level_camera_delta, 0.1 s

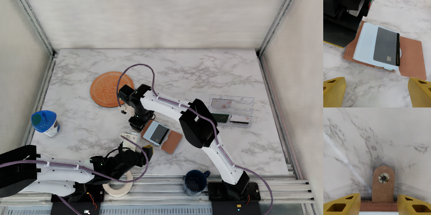R -78 922 450, -5 100 1, 53 2 85, 37. L -68 877 337, 45 51 73, 89 -29 -35, 64. Camera 944, 1 86 51, 100 -1 0

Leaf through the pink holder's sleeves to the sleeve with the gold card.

R500496501501500500501 L500500500500500500501
